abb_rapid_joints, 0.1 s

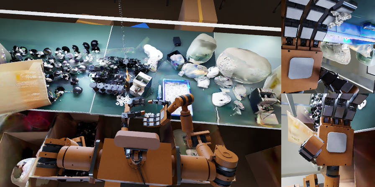R joints 138 -90 -105 -84 29 125 119, 439 -55 165, 19 93 31, 75 -34 57, 114, tips -130 -32 146, -229 -163 107, -204 -195 105, -175 -220 94. L joints -95 -89 -23 93 78 -66 6, 414 -16 162, -10 -98 15, 63 -18 -76, 111, tips -132 43 141, -203 167 113, -179 197 109, -150 222 99. Camera -100 -12 1269, 52 2 -86, 8 -100 2
T_ROB_R: MoveAbsJ [138.1,-90.1,-104.5,-83.9,29.1,124.5,118.8], vmax, fine, tool0;
T_ROB_R: g_MoveTo 114.0;
T_ROB_R: Set_thumb [-130.1,-31.7,146.2];
T_ROB_R: Set_index [-228.8,-163.1,106.6];
T_ROB_R: Set_middle [-204.4,-194.6,104.7];
T_ROB_R: Set_ring [-175.0,-219.7,94.1];
T_ROB_L: MoveAbsJ [-95.2,-88.5,-23.2,93.3,78.3,-66.4,6.3], vmax, fine, tool0;
T_ROB_L: g_MoveTo 111.0;
T_ROB_L: Set_thumb [-132.2,42.8,140.5];
T_ROB_L: Set_index [-203.3,167.2,112.8];
T_ROB_L: Set_middle [-178.6,197.2,109.4];
T_ROB_L: Set_ring [-149.9,222.0,99.2];

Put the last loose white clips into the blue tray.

T_ROB_R: MoveAbsJ [140.0,-90.4,-104.1,-82.1,29.3,125.0,118.2], vmax, fine, tool0;
T_ROB_R: g_MoveTo 113.6;
T_ROB_R: Set_thumb [-130.4,-32.3,145.8];
T_ROB_R: Set_index [-229.2,-163.3,105.8];
T_ROB_R: Set_middle [-203.7,-194.2,105.2];
T_ROB_R: Set_ring [-174.5,-219.4,94.6];
T_ROB_L: MoveAbsJ [-94.8,-88.2,-23.3,94.3,78.4,-67.4,6.6], vmax, fine, tool0;
T_ROB_L: g_MoveTo 110.6;
T_ROB_L: Set_thumb [-132.3,42.9,140.4];
T_ROB_L: Set_index [-203.4,167.2,112.4];
T_ROB_L: Set_middle [-178.6,197.1,109.3];
T_ROB_L: Set_ring [-149.8,221.9,99.5];
